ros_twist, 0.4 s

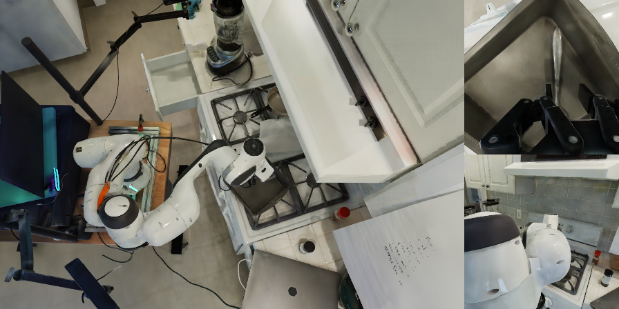R 528 -10 72, 2 2 -100, -5 100 2, 37. Camera 457 -399 1404, -1 34 -94, 100 2 0

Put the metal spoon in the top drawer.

twist: {linear: {x: -0.001, y: 0.000, z: -0.034}, angular: {x: 0.01, y: 0.01, z: 0.01}}
gripper: {position: 0.037}
